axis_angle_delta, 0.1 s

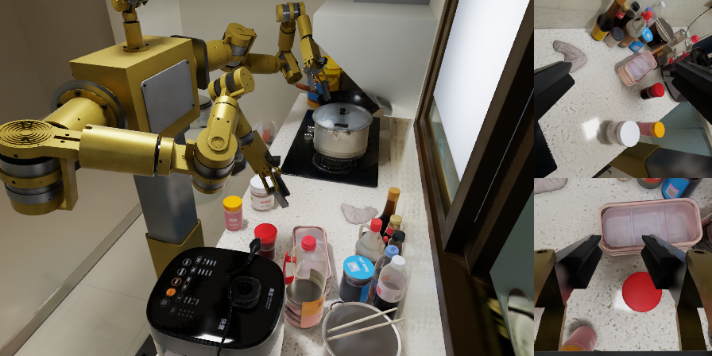R 387 -2 220, 47 11 -88, 23 -97 0, 41. L 399 376 407, 42 -65 -63, -34 -76 56, 91. Camera 626 -814 873, -28 78 -56, 94 34 0

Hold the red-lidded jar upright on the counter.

right position: -0.8 -0.7 -1.1; rotation: 0.01 0.00 1.00 1.0; gripper: 8.3
left position: -0.2 -0.1 -0.1; rotation: 0.12 0.93 -0.34 0.4
